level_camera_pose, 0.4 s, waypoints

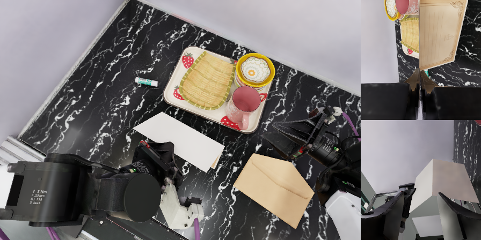R 225 539 152, -76 4 64, -9 98 -17, 50. L -23 479 95, 66 64 40, -30 71 -64, 1. Camera 766, 0 95 31, 100 0 0
R556635288424504564491598483050 L494620274566564540470571436001

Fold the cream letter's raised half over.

L507622271577531556487593467000
